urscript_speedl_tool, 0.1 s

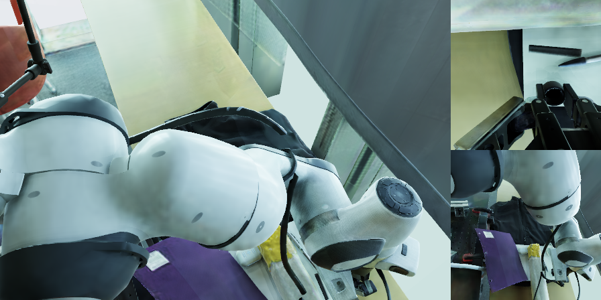R 254 813 250, 1 100 -4, -37 4 93, 26. Camera 862, 0 81 59, 100 0 0

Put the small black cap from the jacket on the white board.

speedl(in_tool([0.000, 0.000, 0.000, 0.00, 0.00, 0.00]), a=5)
rq_move(139)
